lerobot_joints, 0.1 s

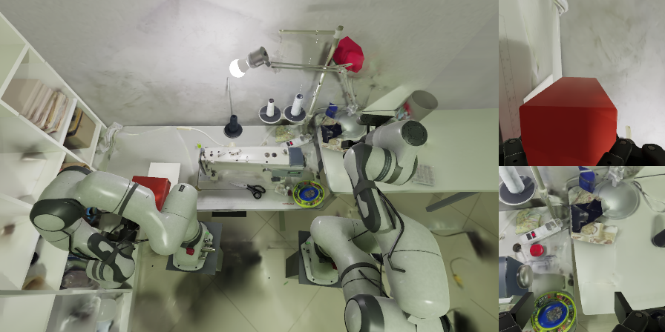R joints -3 -63 -7 -162 -3 125 -9, 344 -357 385, 45 1 -89, 1 -100 0, 88. L joints 82 49 33 -139 -72 66 99, 99 599 82, 100 1 4, -4 -1 100, 74. Camera -197 32 1186, 46 3 -89, 9 -100 1
{"right_j1.pos": -3.0, "right_j2.pos": -62.6, "right_j3.pos": -7.5, "right_j4.pos": -161.7, "right_j5.pos": -2.7, "right_j6.pos": 125.1, "right_j7.pos": -8.6, "right_grip.pos": 99, "left_j1.pos": 82.4, "left_j2.pos": 48.8, "left_j3.pos": 32.9, "left_j4.pos": -138.8, "left_j5.pos": -72.2, "left_j6.pos": 65.8, "left_j7.pos": 99.2, "left_grip.pos": 84}

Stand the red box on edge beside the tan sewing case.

{"right_j1.pos": -3.0, "right_j2.pos": -62.6, "right_j3.pos": -7.5, "right_j4.pos": -161.7, "right_j5.pos": -2.7, "right_j6.pos": 125.1, "right_j7.pos": -8.6, "right_grip.pos": 100, "left_j1.pos": 73.7, "left_j2.pos": 37.4, "left_j3.pos": 36.5, "left_j4.pos": -143.6, "left_j5.pos": -75.4, "left_j6.pos": 73.4, "left_j7.pos": 90.6, "left_grip.pos": 38}
